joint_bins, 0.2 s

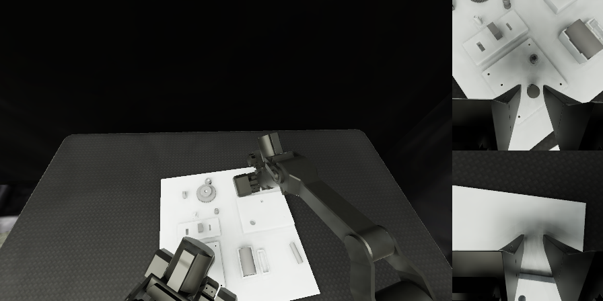R joints 13 138 114 -40 0 0, 552 -118 21, 42 10 -90, 23 -97 0, 26. L joints -32 90 53 -29 0 0, 295 65 54, 35 -21 -91, -53 -85 0, 29. Camera 232 25 602, 61 -6 -79, -7 -100 3

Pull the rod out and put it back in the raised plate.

128 128 128 128 128 128 76 127 128 127 128 127 127 29
